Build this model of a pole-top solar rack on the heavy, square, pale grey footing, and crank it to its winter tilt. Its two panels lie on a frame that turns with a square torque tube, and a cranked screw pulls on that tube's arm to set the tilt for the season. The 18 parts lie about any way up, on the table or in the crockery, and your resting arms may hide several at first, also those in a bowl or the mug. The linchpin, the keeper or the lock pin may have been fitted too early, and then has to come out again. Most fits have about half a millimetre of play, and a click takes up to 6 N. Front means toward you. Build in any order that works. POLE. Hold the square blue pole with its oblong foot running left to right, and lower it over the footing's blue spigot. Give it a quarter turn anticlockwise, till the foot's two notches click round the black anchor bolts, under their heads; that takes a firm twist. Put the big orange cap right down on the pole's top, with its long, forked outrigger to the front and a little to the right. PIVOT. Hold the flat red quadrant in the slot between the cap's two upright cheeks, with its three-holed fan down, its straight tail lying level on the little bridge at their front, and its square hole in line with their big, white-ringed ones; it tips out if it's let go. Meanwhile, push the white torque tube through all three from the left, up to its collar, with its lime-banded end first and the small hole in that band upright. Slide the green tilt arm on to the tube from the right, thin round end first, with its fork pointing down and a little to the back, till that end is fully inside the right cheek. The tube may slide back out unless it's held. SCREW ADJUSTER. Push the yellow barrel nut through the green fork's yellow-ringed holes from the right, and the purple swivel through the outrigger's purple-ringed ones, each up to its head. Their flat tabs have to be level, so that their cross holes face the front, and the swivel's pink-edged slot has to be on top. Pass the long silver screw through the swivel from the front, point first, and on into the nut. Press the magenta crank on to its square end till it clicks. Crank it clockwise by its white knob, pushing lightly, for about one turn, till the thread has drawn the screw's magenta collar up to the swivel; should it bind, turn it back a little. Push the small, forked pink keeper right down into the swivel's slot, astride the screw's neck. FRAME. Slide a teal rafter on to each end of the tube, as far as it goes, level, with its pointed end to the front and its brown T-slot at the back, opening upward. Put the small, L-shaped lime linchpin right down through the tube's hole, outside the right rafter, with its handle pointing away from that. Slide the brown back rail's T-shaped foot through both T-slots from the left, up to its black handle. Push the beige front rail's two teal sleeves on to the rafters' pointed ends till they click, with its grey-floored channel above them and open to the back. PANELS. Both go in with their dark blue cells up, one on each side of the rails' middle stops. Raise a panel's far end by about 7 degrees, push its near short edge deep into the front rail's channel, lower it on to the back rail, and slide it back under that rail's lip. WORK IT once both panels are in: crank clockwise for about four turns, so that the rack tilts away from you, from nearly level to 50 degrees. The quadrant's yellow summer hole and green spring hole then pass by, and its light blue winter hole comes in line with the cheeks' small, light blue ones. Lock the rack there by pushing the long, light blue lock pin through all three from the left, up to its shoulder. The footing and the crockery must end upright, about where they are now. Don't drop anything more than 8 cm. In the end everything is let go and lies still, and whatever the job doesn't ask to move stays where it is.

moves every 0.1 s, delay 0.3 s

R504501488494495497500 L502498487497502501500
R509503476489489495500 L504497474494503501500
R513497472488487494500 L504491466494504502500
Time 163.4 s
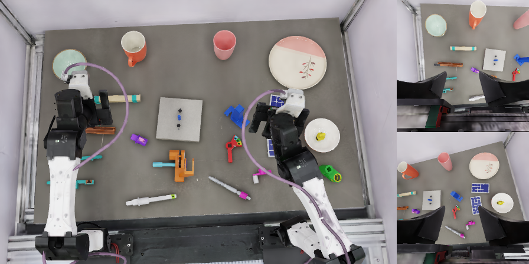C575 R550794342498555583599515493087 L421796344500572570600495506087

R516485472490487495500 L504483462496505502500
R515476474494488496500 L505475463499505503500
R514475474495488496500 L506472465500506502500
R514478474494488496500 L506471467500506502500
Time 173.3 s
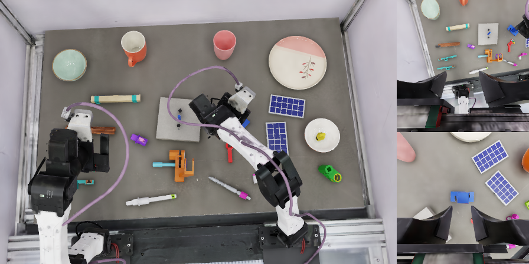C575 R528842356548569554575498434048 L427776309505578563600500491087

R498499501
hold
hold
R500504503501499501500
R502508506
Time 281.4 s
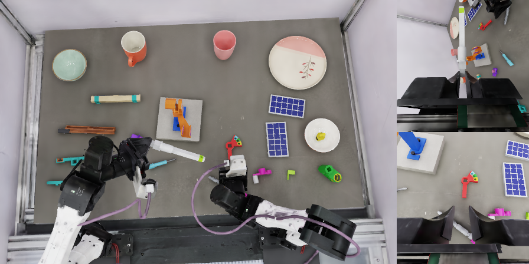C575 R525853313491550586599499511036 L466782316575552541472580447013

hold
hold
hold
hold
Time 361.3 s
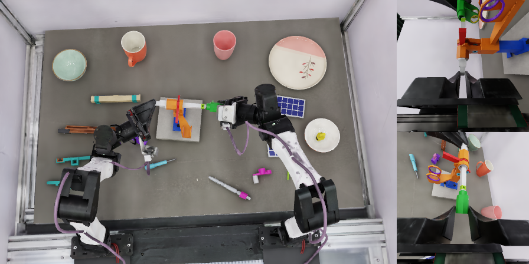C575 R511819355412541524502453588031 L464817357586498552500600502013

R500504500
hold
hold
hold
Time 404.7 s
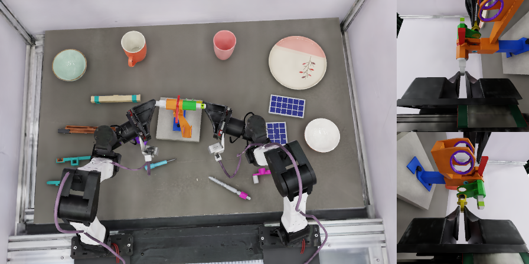C575 R499828359404501528498400499009 L464817357585499552501600502013

R497500499500499500492 L501500499
R493499498 L502500499
R493499498 L502500499
R492499498 L503500498500501500490
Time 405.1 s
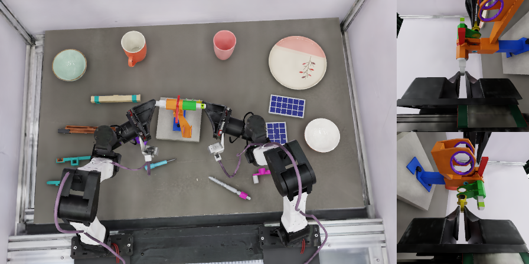C575 R498828359404501528498400498009 L464817357585499552501600502013

R491499498 L504500498
R491499498 L505500497
R491499498 L506501497500502500490
R490498498 L506501496
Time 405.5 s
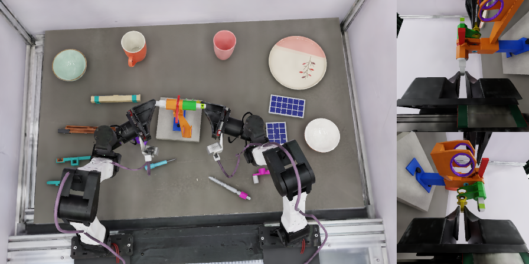C575 R497828359404501528498400498009 L464817357585499552501600502013

R488498498 L507501496
R488498498500498500492 L507501496
R491498497 L507501496
R494498497 L507501496
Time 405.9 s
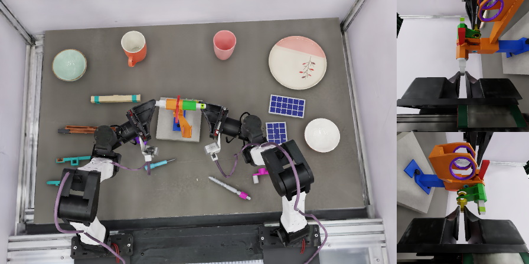C575 R495828359404501528498400498009 L464817357585499552501600502013

R495498497 L507501496
R495498497 L507501496
R495498497 L507501496
R495498497 L507501496
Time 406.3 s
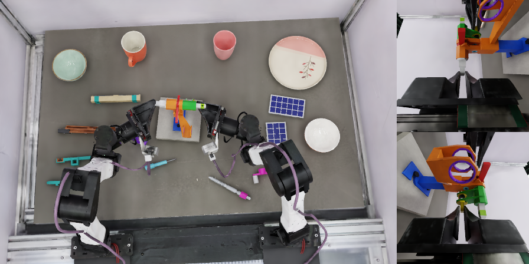C575 R494828359404501528498400498009 L464817357585499553501600502013

R496498497 L507501496
R496498497 L507501496
R496498497 L507501496
R496498497 L507501496
R496498497 L507501496
R497498497 L507501496
R497498497 L507501496
R497498498 L507501496
R497499498 L507501496
R497498498 L508501496
R498498498 L508501496
R498498498 L508501496
R498498498 L508501496
R498498498 L508501496
R499499499 L504500498
R500500500500500500492 L500500500500500500490
R500500500500500500520
R500500499500500500520
R500500500500500500518
R506501503
R506502503
R506502502
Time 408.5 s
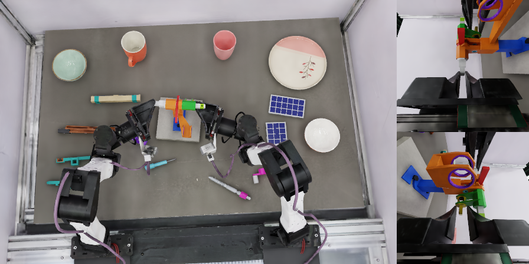C575 R492827359404501526498400498027 L464817357585499552501600502013

R506502502
R511502501 L501500500
R516501500
R516501499
R517501498
R519501498500503500500
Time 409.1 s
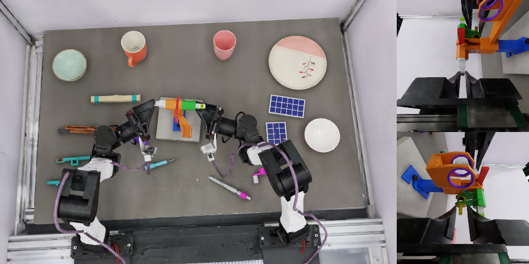C575 R492827358403501525498400498027 L464817357585499552501600502013

R520501500500504500500
R521501501500504500500
R520500501500505500500
R520499501500505500500
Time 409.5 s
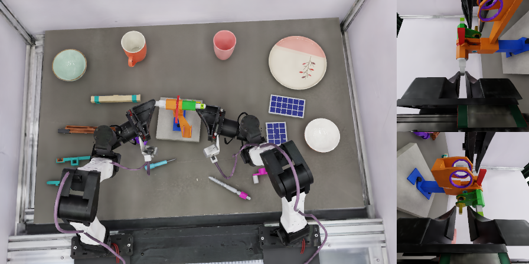C575 R494828356403501523498400498027 L464817357585499552501600502013

R519500502500505500500
R516500503500505500500
R514501503500505500500
R512501503500505500500
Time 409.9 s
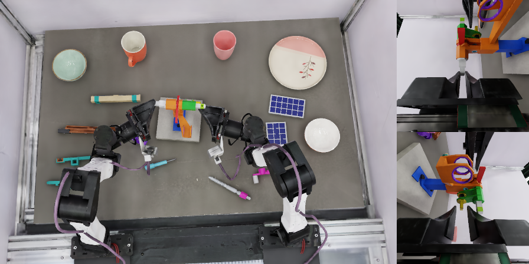C575 R497828356403502523498400499027 L464817357585499552501600502013

R511501503500505500500
R511501504500505500500
R511501504500505500500
R510500504500505500500
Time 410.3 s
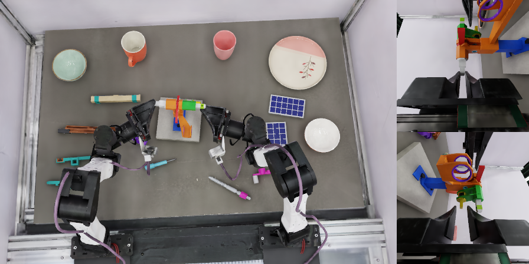C575 R497828356403501523498400498027 L464817357585499552501600502013

R507499504500504500500
R504499503
R502500502
R501501501
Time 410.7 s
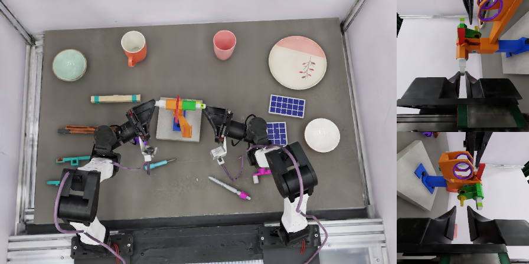C575 R499828356403502524498400499027 L464817357585499552501600502013

R501502501
hold
hold
hold
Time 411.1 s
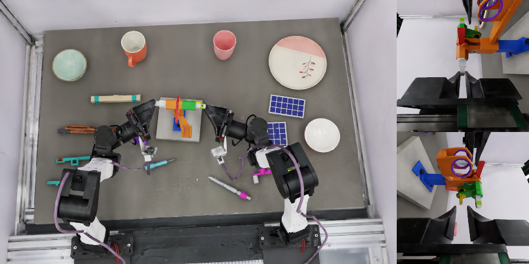C575 R500827356404501526498400498027 L464817357585499552501600502013

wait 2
L500499500
L500500500500500500520
L500500500500500500520
L499500500500500500518
L488493509503494499500
L489492508504494499500
L489492508504494499500
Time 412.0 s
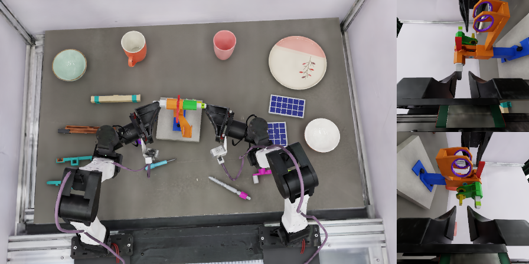C575 R500827357404501527498400498027 L467819355588500548500600499031

L489492508504494500500
L485492505504495500500
L483493501504496500500
L484492501504496500500
L484490499504497500500
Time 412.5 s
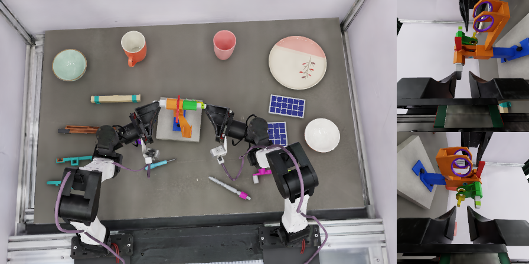C575 R500827357404501527498400498027 L467819355588500548500600498032

L485489498504497500500
L483489498504497500500
L483489498504496500500
L483489499504496500500
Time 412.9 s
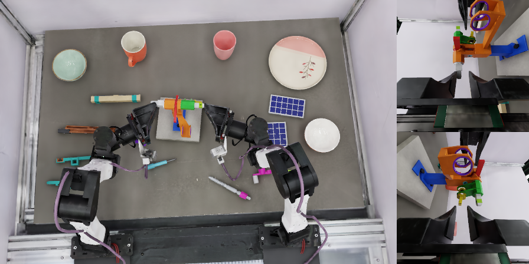C575 R500827357404501527498400498027 L464820354588501548500600498032

L483489500504495500500
L483489501504495500500
L487487502504495500500
L491484504505496499500
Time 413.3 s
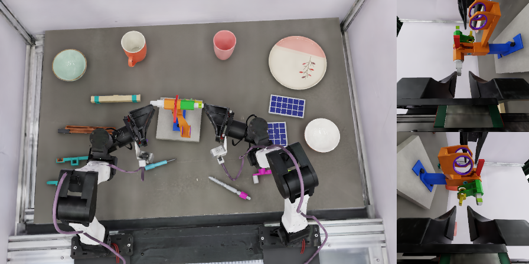C575 R500827357404501527498400498027 L462821352588501548500600498032

L492482504506496499500
L492482504506496500500
L493482504507496500500
L493483504507497500500
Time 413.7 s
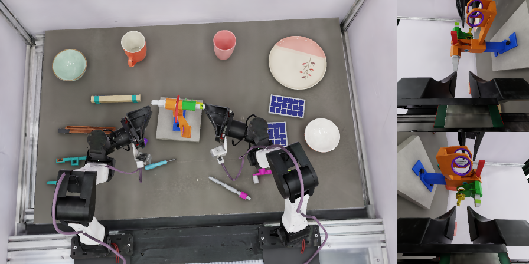C575 R500827357404501527498400498027 L460822352587502549501600496032

L495487504505497500500
L496492504504497500500
L498495503503498500500
L499496502
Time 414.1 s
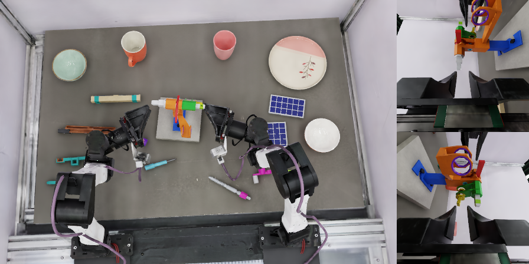C575 R500827357404501527498400498027 L459819352587500550501600499032

L500497501
hold
hold
hold
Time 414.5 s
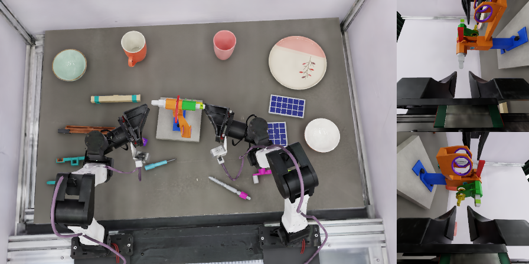C575 R500827357404501527498400498027 L458818352586499551501600501032

L493501501494496496500
L486502501489491492500
L486505499485489489500
L489509496482488488500
L493512495482489488500
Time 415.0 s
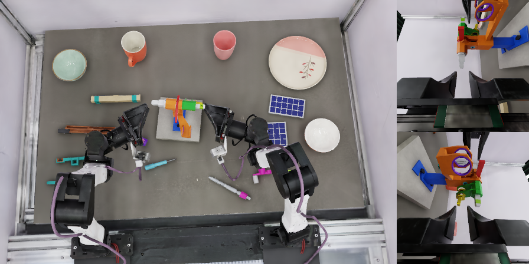C575 R500827357404501527498400498027 L458817353585498552502600500032

L496513494481489488500
L497513493481489488500
L499513492481490488500
L499516492480490489506
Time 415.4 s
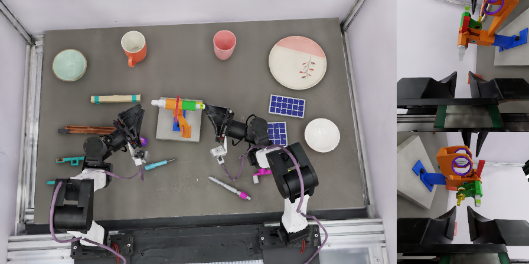C575 R500827357404501527498400498027 L453819352577498564513598487032

L498520493479490489506
L499523492478490489506
L499524491477491489500
L499524490477491489500
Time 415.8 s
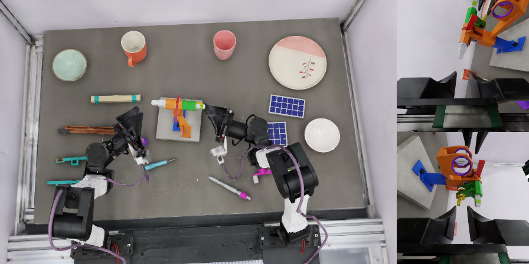C575 R500827357404501527498400498027 L452819350570499571525594478037

L499523490477490489500
L500524489477490489500
L500526489477490489500
L499527488477490489500
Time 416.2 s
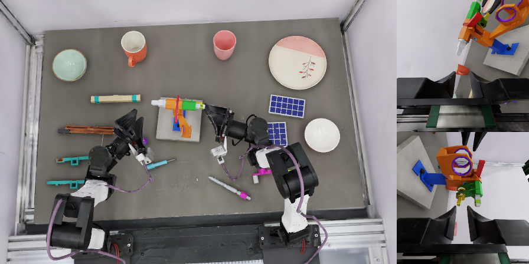C575 R500827357404501527498400498027 L451821348563503578536587467038

L498527488477490489500
L499526488478490489500
L499525487478491489500
L499526487478491489500
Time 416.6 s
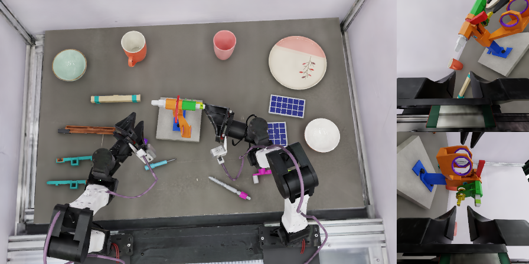C575 R500827357404501527498400498027 L451824345555509583548577459038

L499526486478491490500
L500525486478490490500
L500524486478490490500
L500522487479490489500
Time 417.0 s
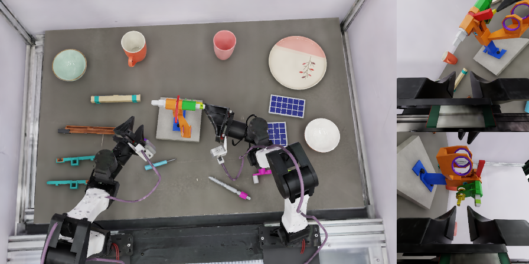C575 R500827357404501527498400498027 L450826343549515586558567455038

L499520489480490489500
L501517490480490489500
L502513491481490489500
L503509492482490489500
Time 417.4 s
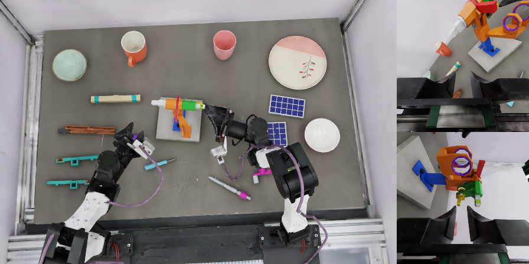C575 R500827357404501527498400498027 L449830340543524587569554451038

L502507493483490489500
L502508492483490489500
L502509491483491489500
L503508491483491489500
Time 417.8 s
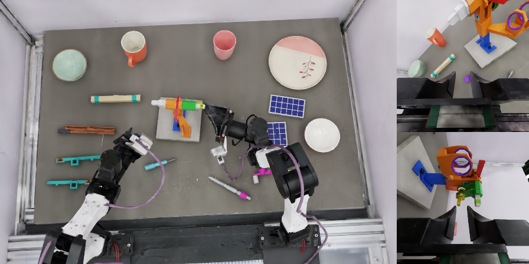C575 R500827357404501527498400498027 L448833337537534586578539451038

L503507492484491489500
L503502495486491488500
L503499497489491488500
L502503496493493490500
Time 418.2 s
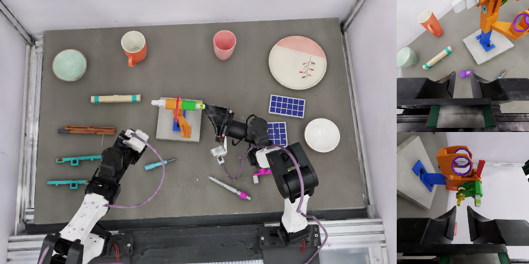C575 R500827357404501527498400498027 L447835334532543584586525455038

L502507496497495492500
L502508496499498494500
L502512495498499497500
L503512496
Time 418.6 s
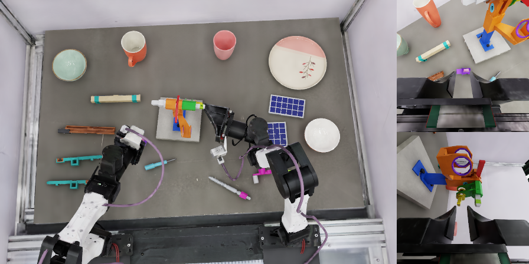C575 R500828357404502527498400499027 L447836333529547583591513461038

L503511498
L503513497498501499500
L503516496497501500500
L503516497497501500500
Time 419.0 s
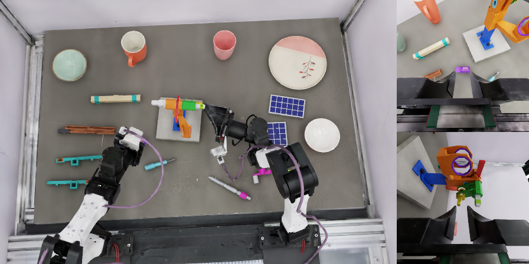C575 R500828357404502527498400499027 L447838332529547583592511462038

L503516496497501500500
L503514497
L503510498
L503508499
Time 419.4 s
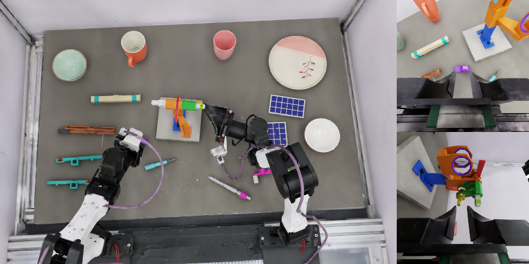C575 R500828357404502527498400499027 L447841331529549582592511462038

L503508498
L503508498
L503509498
L503508498
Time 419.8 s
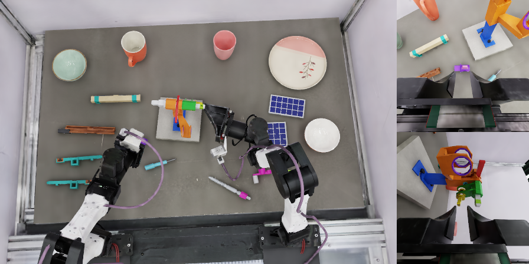C575 R500828357404502527498400499027 L447841331529549582592511462038

L502505498
L502501499
L502499500
L502499500
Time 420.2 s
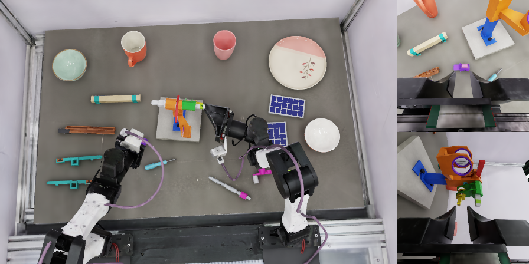C575 R500828357404502527498400499027 L447844331528551581592511461038

hold
hold
hold
L504502502
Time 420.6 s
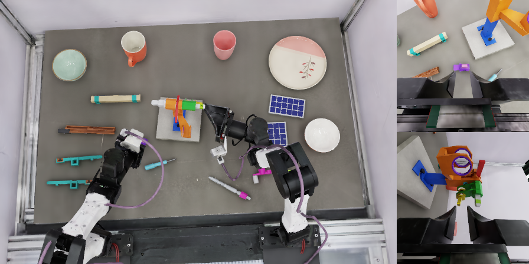C575 R500828357404502527498400499027 L447843331529550582592511462038

L507505504
L509507506
L509507508
L506502511
L504499513
L503496513503499499500
L503495513503499500500
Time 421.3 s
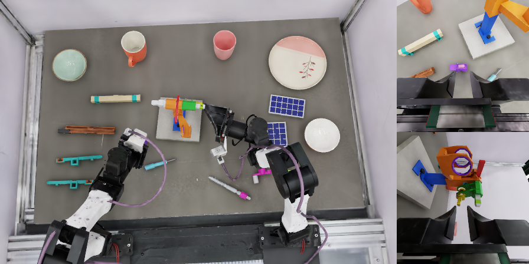C575 R500828357404502527498400499027 L449847331530552580591509460038

L503495514
L504495514502499500500
L503492514503499500500
L503488513504499500500
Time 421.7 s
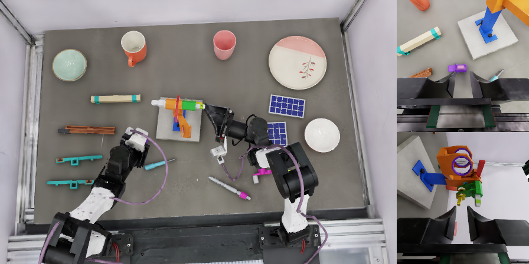C575 R500828357404502527498400499027 L450850332530553579591509460038

L503486513504499499500
L503487512504499499500
L503487512504499499500
L502490509503499500500
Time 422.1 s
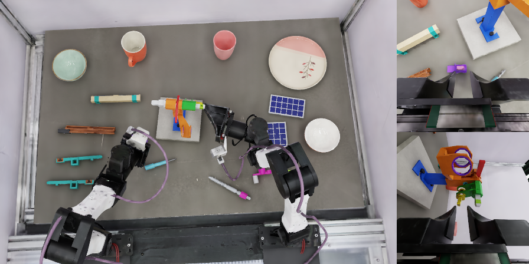C575 R500828357404502527498400499027 L450852333530554579591509460038

L500495505
hold
hold
hold
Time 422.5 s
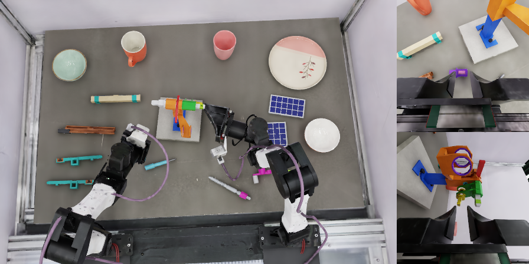C575 R500828357404502527498400499027 L451848336529551581592509461038

hold
L500501499500500500462
L500500500500500500462
L500501499500500500475
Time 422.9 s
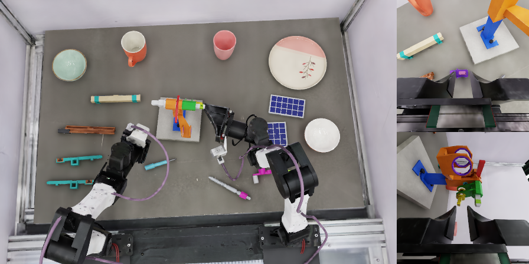C575 R500828357404502527498400499027 L450848336529551581592510461038

L500501499500500500485
L500501499500500500485
L500501500500500500485
L500501499
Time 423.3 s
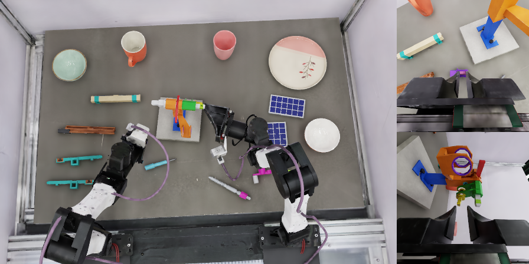C575 R500828357404502527498400499027 L451848336529551581592510461016

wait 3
L500499498
L500498497498500501490
L500495497
L499492497
L499490497
L500487498
L500486499
L500485499
L500486499
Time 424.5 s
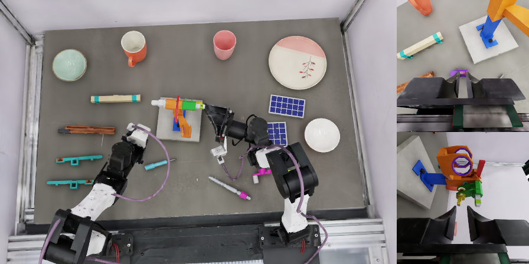C575 R500828357404502527498400499027 L451847335528553580592510461016

L500485499
L501484500501500499490
L501482501
L500485501
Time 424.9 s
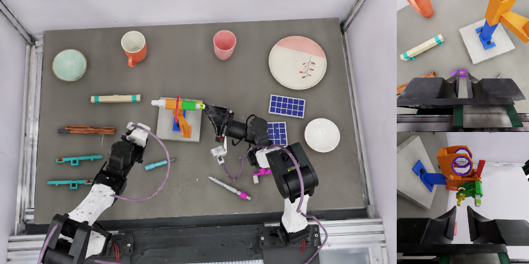C575 R500828357404502527498400499027 L451845335529552580591510461016

L500488501
L500492500
L499494499
L500494499
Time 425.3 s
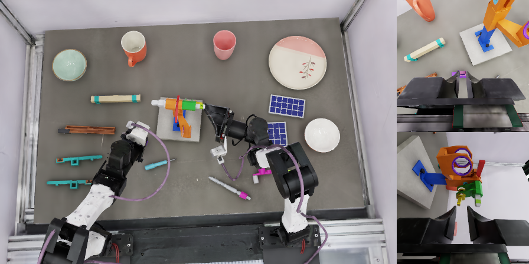C575 R500828357404502527498400499027 L451842336529551581591510461016

L500493500
L500495500
hold
hold
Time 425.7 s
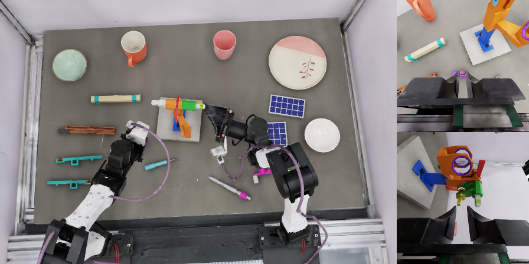C575 R500828357404502527498400499027 L451841336529552581592510461016

hold
hold
hold
R511502491494500500500 L497503491494501504490
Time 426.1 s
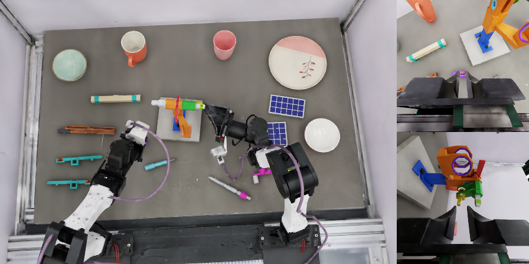C575 R500828357404502527498400499027 L451840335529552581592510461016

R523505481487501500500 L494506482488503508490
R522505481487501500500 L494506482488503508490
R521501481484502501500 L495506481488504509490
R515497487481503502500 L495510478486506511490
R516500487477505502500 L495511477485507513490
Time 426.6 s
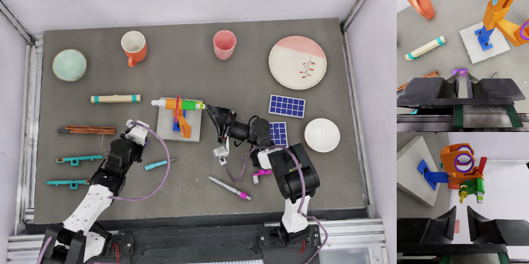C575 R504830356404504529497400505027 L451840334528556578591510460016

R517499489475506502500 L494508477485508513490
R516499491475507502500 L493508476485508513490
R515501492475507502500 L492510475484508514490
R515503491474508502500 L493511475484508514490
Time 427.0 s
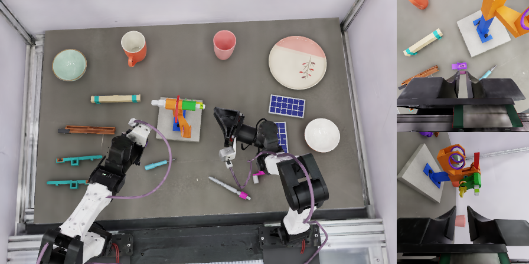C575 R509827353405507531499402519027 L450840330526566570589511456016

R515503491474508502500 L493512474483508514490
R515501490475509502500 L491514475482508515490
R515499490476509502500 L489516474482508516490
R515497491476509503500 L488516474482508516490
